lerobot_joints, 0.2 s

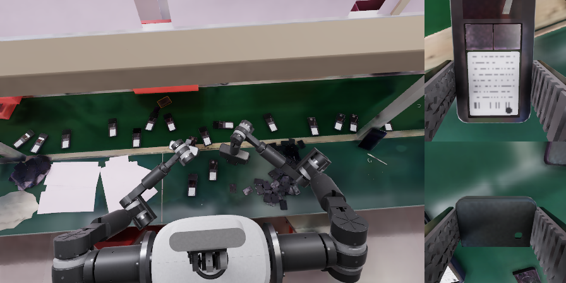R joints -47 82 40 -86 38 108 77, 453 -137 57, 0 0 -100, -42 -91 0, 48. L joints -111 -101 144 -92 -1 100 -35, 529 96 56, 27 -8 -96, -34 -94 -1, 49. Camera 14 -15 1316, 41 -2 -91, -7 -100 -1
{"right_j1.pos": -47.5, "right_j2.pos": 81.6, "right_j3.pos": 40.0, "right_j4.pos": -86.3, "right_j5.pos": 38.1, "right_j6.pos": 107.5, "right_j7.pos": 76.6, "right_grip.pos": 60, "left_j1.pos": -110.8, "left_j2.pos": -101.1, "left_j3.pos": 143.9, "left_j4.pos": -92.0, "left_j5.pos": -0.6, "left_j6.pos": 100.0, "left_j7.pos": -35.2, "left_grip.pos": 61}

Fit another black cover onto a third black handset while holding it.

{"right_j1.pos": -41.6, "right_j2.pos": 88.2, "right_j3.pos": 39.2, "right_j4.pos": -71.5, "right_j5.pos": 37.6, "right_j6.pos": 102.7, "right_j7.pos": 63.0, "right_grip.pos": 5, "left_j1.pos": -104.5, "left_j2.pos": -105.2, "left_j3.pos": 150.6, "left_j4.pos": -94.5, "left_j5.pos": 7.2, "left_j6.pos": 104.6, "left_j7.pos": -48.6, "left_grip.pos": 8}
